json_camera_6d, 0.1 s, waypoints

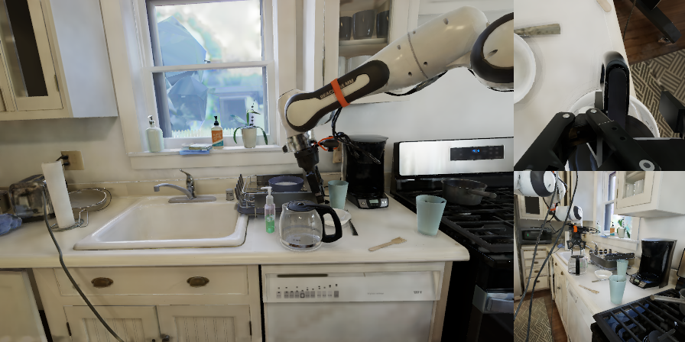R 209 86 810, 34 93 10, -28 20 -94, 58. Camera 453, -4 -97 -23
{"arm": {"position": [0.209, 0.086, 0.810], "rotation": [0.897, -0.292, -0.332, -0.281, 0.205, -0.938], "gripper": 0.058}}

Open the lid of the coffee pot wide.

{"arm": {"position": [0.204, 0.084, 0.822], "rotation": [0.866, -0.345, -0.363, -0.297, 0.231, -0.927], "gripper": 0.058}}
